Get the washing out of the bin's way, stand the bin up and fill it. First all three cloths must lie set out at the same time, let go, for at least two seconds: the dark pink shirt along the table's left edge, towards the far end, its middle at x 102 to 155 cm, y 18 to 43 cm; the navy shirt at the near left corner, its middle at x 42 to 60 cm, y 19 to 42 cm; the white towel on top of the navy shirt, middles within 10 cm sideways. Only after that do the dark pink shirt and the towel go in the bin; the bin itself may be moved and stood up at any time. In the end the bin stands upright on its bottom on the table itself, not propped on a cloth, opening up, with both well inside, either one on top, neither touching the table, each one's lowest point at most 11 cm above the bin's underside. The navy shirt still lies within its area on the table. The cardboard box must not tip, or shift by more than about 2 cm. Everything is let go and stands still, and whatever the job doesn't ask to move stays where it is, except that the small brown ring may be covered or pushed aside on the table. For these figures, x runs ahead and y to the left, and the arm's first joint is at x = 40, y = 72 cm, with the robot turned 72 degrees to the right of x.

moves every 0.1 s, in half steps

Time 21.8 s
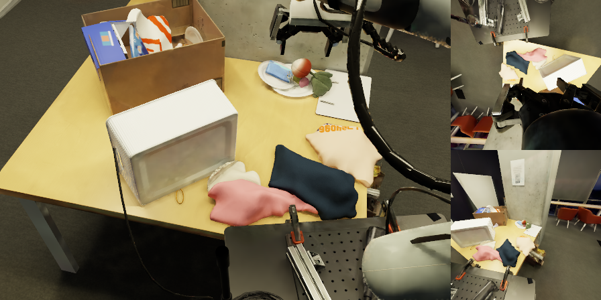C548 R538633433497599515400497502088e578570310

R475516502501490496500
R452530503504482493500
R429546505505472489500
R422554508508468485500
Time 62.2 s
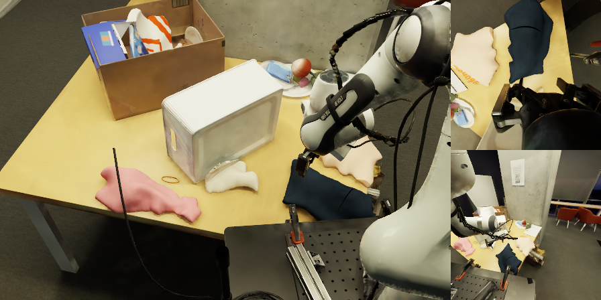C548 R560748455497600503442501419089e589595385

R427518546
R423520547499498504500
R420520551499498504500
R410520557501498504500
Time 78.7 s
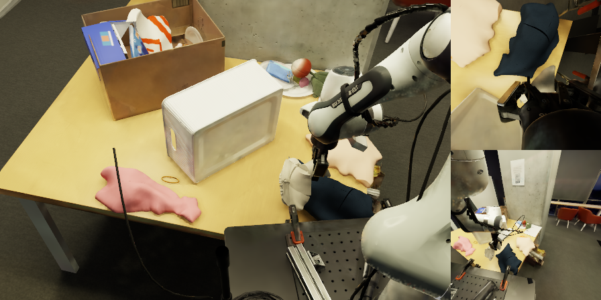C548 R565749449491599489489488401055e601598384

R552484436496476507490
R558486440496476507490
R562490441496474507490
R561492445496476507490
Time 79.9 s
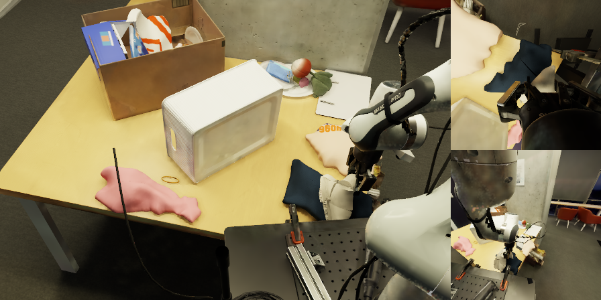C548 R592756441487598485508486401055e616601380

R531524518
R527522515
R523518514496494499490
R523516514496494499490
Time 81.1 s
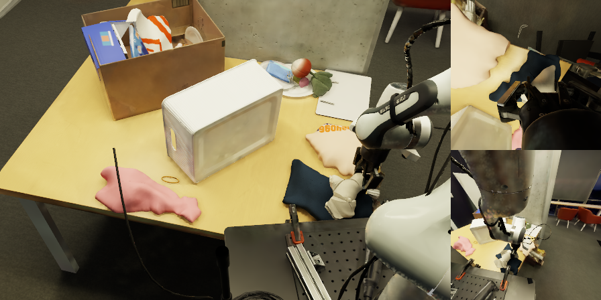C548 R600763448486598484508485401055e620609384

R507504496
R505502495
R503502495
R501500494
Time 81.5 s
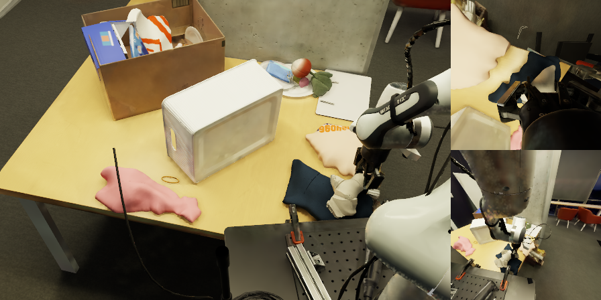C548 R601763448487598483510484402055e620609384

R499500496
hold
hold
hold
hold
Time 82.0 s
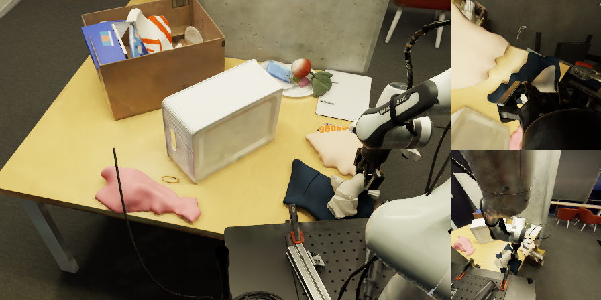C548 R601763447487598483510484402055e620609384

R498500500500502500529
R498498500500502500529
R498498500500502500529
R498498500502502500522
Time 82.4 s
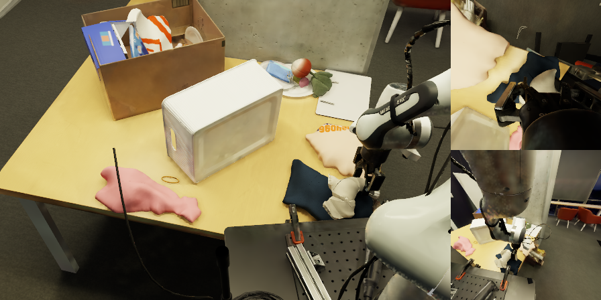C548 R601763447487598483511484402071e620609384

R498498501502502500513
hold
hold
hold
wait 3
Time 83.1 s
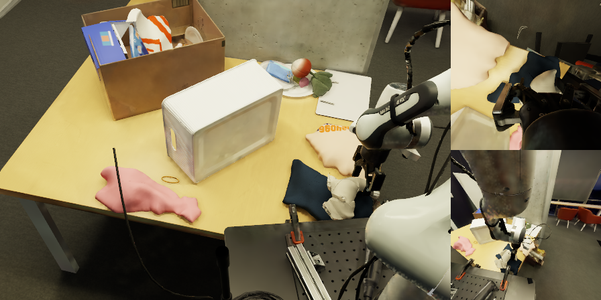C548 R600763447487598483511484402084e620609384

hold
hold
R504468501
R507438504
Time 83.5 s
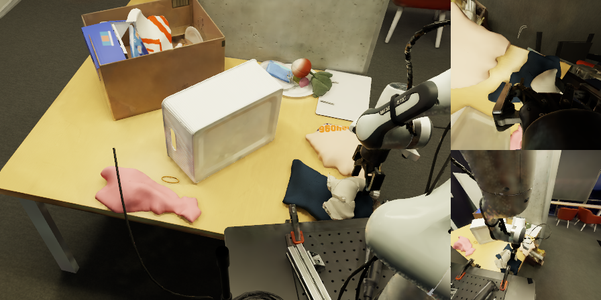C548 R600762448487598484510485402084e620608383

R499394512500506498505
R489362512499510498500
R455354514499522498500
R425358513499532498500
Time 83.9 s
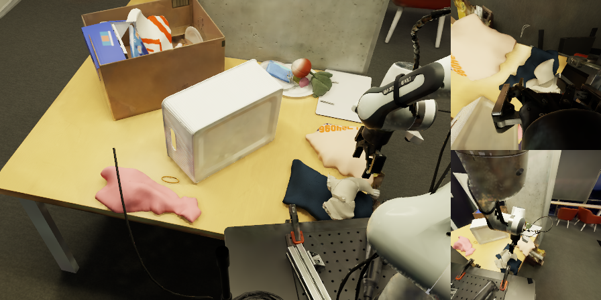C548 R597746454485598488502488401089e618600378

R410390507499536498500
R409418503499536498500
R415440502500534498500
R442460501500526498500
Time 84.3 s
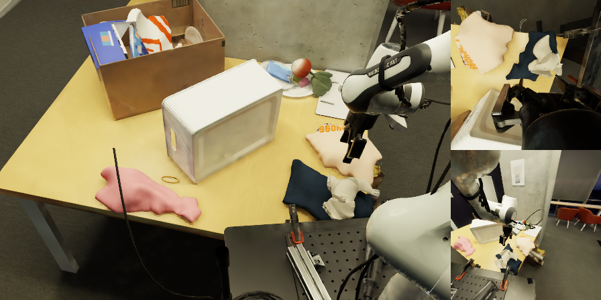C548 R583734456483598492485489402089e610592374

R443462507502526499500
R437460514502530499500
R425454519504534499500
R439462514505526497500
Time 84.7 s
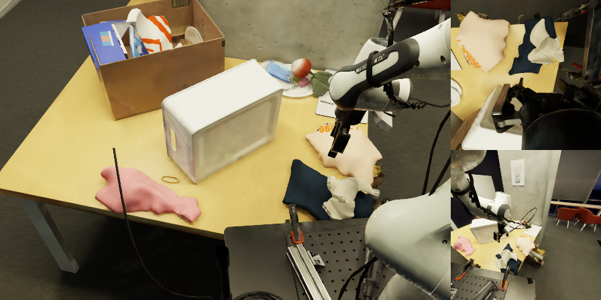C548 R573730458482598496472491405089e606589374

R435458515505526497500
R433456515505528497500
R425452519504532499500
R441458515504526499500
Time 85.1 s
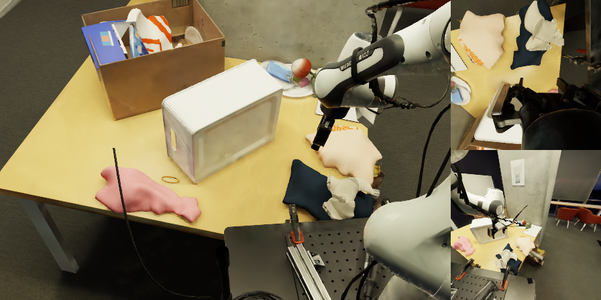C548 R563725461482598500459493409089e600586373

R439458516504526499500
R434456517504530499500
R425452519504534499500
R441460515504526499500
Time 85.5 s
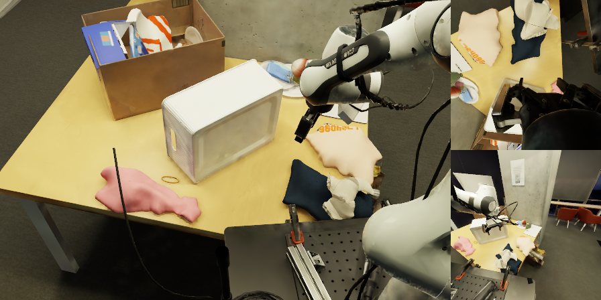C548 R554721463482598504448494415089e595585372

R439458516505526497500
R437456522505530497500
R428452526505534497500
R443460523504526499500
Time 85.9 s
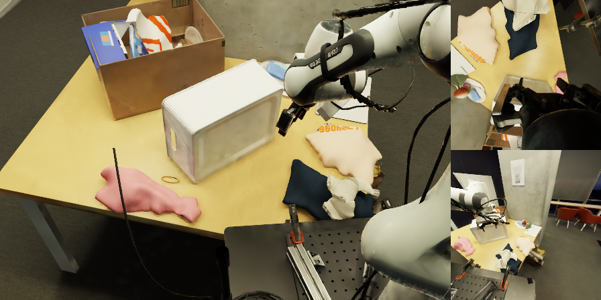C548 R542715465483598509435496424089e589583371

R440458529504526499500
R439458533507528498500
R429456538507532498500
R443464534505524497500
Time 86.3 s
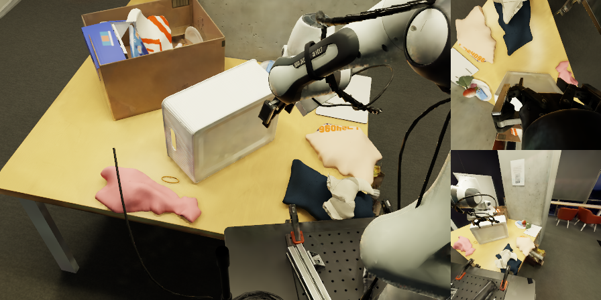C548 R532710468484598514425497434089e584582370

R439466539507524498500
R440468545507526498500
R432468553507530496500
R442474546505524497500
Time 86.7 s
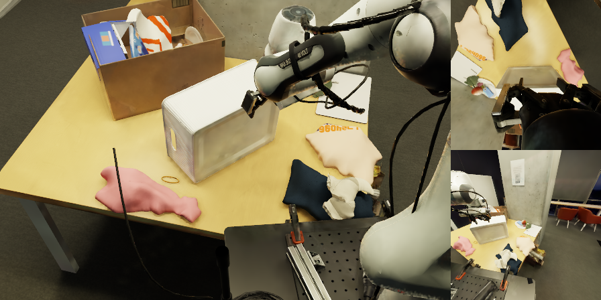C548 R522706472486597520417500445089e579582371

R436482552505524497500
R437490559505524497500
R430494568505528495500
R443500558503522495500
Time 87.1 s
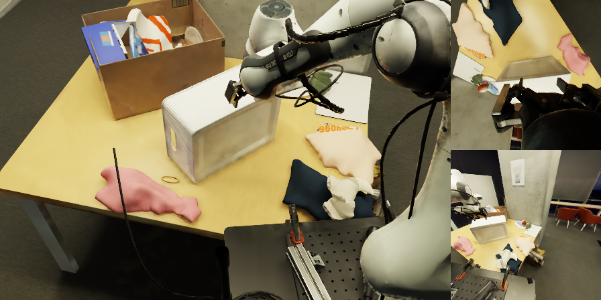C548 R512702478488596526410501455089e573584373

R441504564503522495500
R441506572505522495500
R437508584507524496500
R448510570505518495500
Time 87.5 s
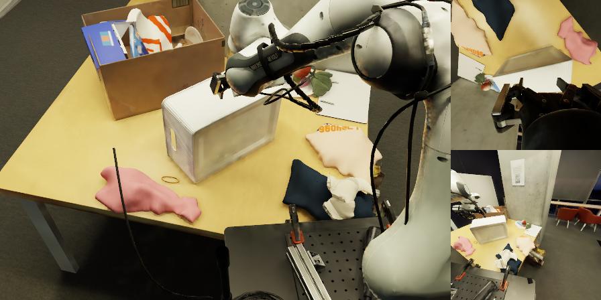C548 R505702485491595530407502464089e569588377

R447514574506518493500
R448518580506518493500
R443518591508520494500
R453518577506516493500
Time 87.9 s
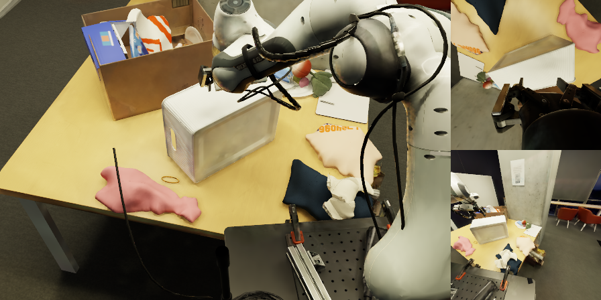C548 R496702494493594535403503474089e562596382

R450522580508518492500
R449522584508518492500
R443522593510520492500
R450520579508516492500
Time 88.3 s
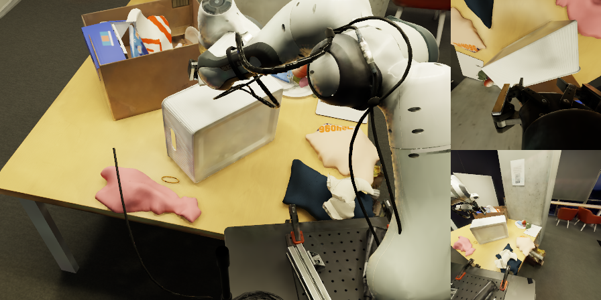C548 R489704504496592539402504482089e555604387

R451528577508516492500
R456532574508516492500
R458534570508516492500
R462532565508516492500
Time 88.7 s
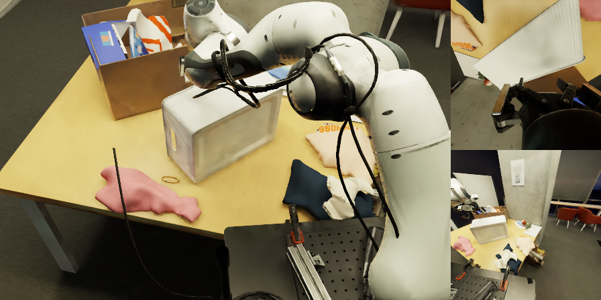C548 R482707512500591542401504490089e549615391

R468528554508512492500
R477528546508510492500
R483526535506508491500
R489526528504508491500
